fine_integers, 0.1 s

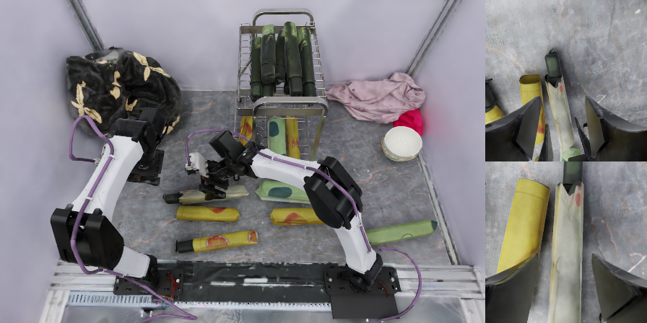R 272 147 78, -11 76 -65, 99 14 -2, 60. L 272 288 173, 12 33 -94, 99 -4 11, 50. Camera -158 12 962, 51 2 -86, 0 -100 -2
27245,14721,7808,-15729,-17873,-7107,6003,27230,28788,17272,-21071,-20589,-4815,4975

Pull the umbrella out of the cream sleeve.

27235,14709,7799,-15733,-17873,-7097,5952,27344,27209,14450,-21144,-22090,-3507,5052
